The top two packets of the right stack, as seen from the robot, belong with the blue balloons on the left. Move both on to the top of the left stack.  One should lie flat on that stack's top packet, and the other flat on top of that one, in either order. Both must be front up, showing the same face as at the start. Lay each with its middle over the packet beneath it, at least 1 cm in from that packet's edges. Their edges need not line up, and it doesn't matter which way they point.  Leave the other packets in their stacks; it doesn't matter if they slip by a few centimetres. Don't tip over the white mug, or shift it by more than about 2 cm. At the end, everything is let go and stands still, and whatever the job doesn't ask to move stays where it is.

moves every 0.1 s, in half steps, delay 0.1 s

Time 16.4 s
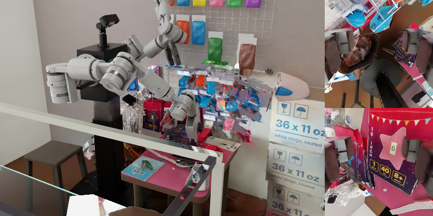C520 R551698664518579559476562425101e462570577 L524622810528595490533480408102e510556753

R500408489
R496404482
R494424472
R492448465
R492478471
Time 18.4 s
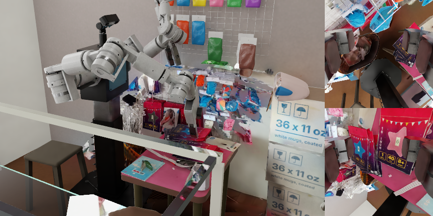C520 R548675656518579559476562425101e454556574 L524622810528595490533480408102e510556753

done
